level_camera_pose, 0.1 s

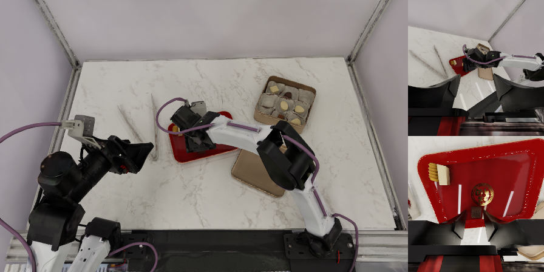R -38 929 498, -7 87 48, 99 -1 16, 44. L -185 643 354, 51 13 85, 77 -50 -39, 87. Camera 955, -2 86 50, 100 3 0
R490732374493587548599499516044 L454661338551513585577450461087

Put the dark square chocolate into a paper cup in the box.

R491733374494588547599498516043
